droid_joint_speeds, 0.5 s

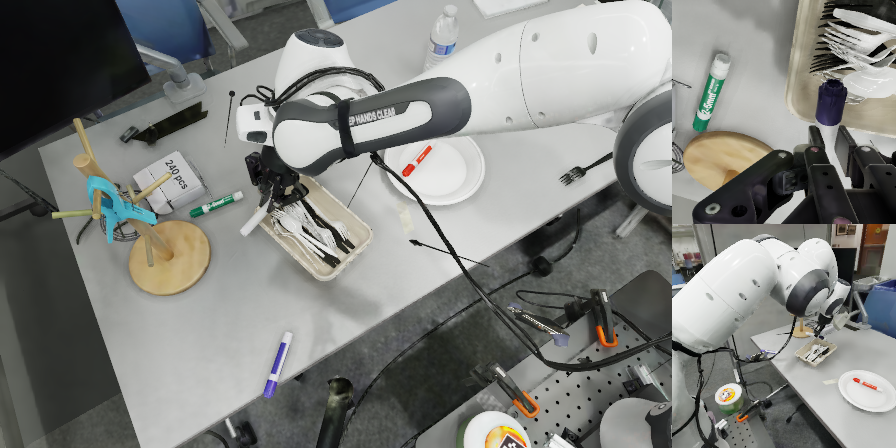R joints -7 55 34 -82 -5 136 -96, 686 306 99, -3 39 -92, -92 -36 -12, 16. Camera 265 411 827, 38 -24 -89, -53 -85 0

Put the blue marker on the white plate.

[-0.21, -0.09, 0.01, -0.16, 0.05, -0.03, -0.15, 1.00]
